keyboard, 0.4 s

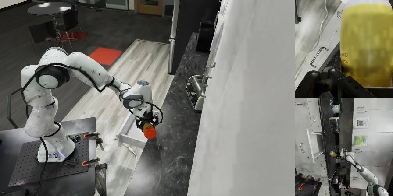R 4 919 701, 7 99 -16, 97 -3 25, 73. Camera 1050, 0 68 74, 100 0 0

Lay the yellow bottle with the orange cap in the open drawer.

> a9 f6 w58 i9 e1 j2 x40
